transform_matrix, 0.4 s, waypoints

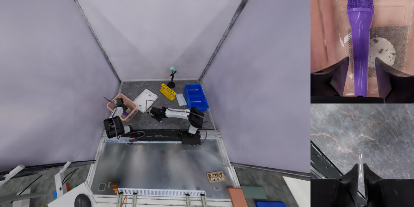R 137 20 68, 17 30 -94, 87 -49 0, 10. L 249 424 55, 36 46 -81, 78 -62 -1, 50. Camera -164 12 955, 49 4 -87, 1 -100 -4
right matrix: 0.458 0.873 0.166 0.137 0.819 -0.487 0.302 0.020 0.345 -0.003 -0.939 0.068; gripper: 0.010
left matrix: 0.510 0.782 0.359 0.249 0.630 -0.623 0.463 0.424 0.586 -0.010 -0.810 0.055; gripper: 0.050

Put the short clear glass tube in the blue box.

right matrix: 0.276 0.950 0.146 0.238 0.896 -0.310 0.318 -0.109 0.348 0.043 -0.937 0.132; gripper: 0.000
left matrix: 0.524 0.776 0.350 0.247 0.633 -0.630 0.449 0.423 0.569 -0.014 -0.822 0.182
